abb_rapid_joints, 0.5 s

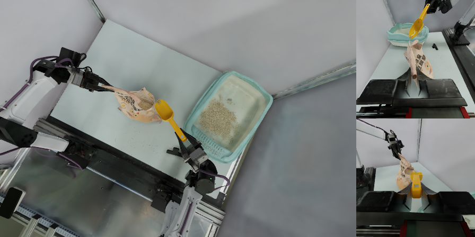R joints -7 76 37 64 -68 19, 328 -180 309, 44 88 16, 88 -46 9, 21. L joints 5 103 85 -57 85 83, 371 179 254, 12 -99 -7, -99 -11 -13, 12. Camera 313 -176 907, 11 4 -99, 44 -90 1
T_ROB_R: MoveAbsJ [-6.8,75.8,37.2,64.4,-68.2,19.1], vmax, fine, tool0;
T_ROB_R: g_MoveTo 21.4;
T_ROB_L: MoveAbsJ [5.4,103.1,85.1,-57.4,85.3,82.8], vmax, fine, tool0;
T_ROB_L: g_MoveTo 11.8;

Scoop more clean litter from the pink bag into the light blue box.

T_ROB_R: MoveAbsJ [-10.9,74.0,27.7,81.1,-58.1,29.1], vmax, fine, tool0;
T_ROB_R: g_MoveTo 0.0;
T_ROB_L: g_MoveTo 0.0;
